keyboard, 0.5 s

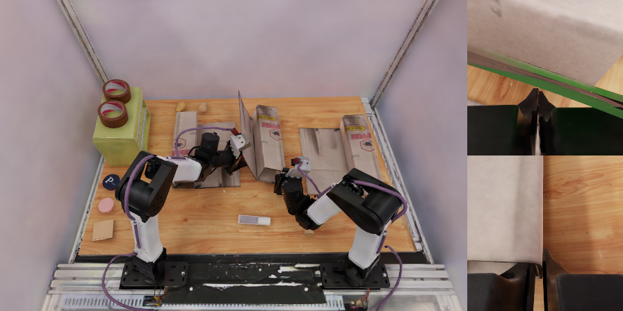R 149 913 511, -11 32 94, 96 29 1, 6. L 28 878 550, 85 41 34, 38 -3 -92, 0. Camera 951, -2 83 55, 100 2 0

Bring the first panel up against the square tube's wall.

R> a19 r4 w4 q2 l7 x6 L> a1 f1 s2 e1
